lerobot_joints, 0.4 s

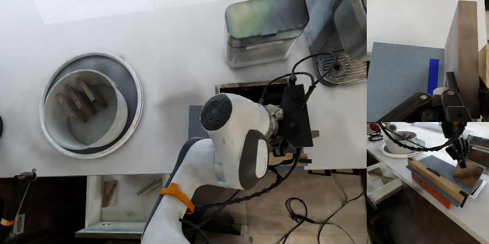R joints -7 9 -17 -112 -39 132 -98, 557 -351 197, 3 -57 -82, -99 -11 5, 17. Camera 456 -173 881, 17 17 -97, 9 -98 -16
{"j1.pos": -7.4, "j2.pos": 9.1, "j3.pos": -17.0, "j4.pos": -112.4, "j5.pos": -39.0, "j6.pos": 131.8, "j7.pos": -97.7, "grip.pos": 20}

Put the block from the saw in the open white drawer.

{"j1.pos": -7.4, "j2.pos": 6.2, "j3.pos": -17.9, "j4.pos": -118.4, "j5.pos": -42.1, "j6.pos": 135.2, "j7.pos": -93.7, "grip.pos": 0}
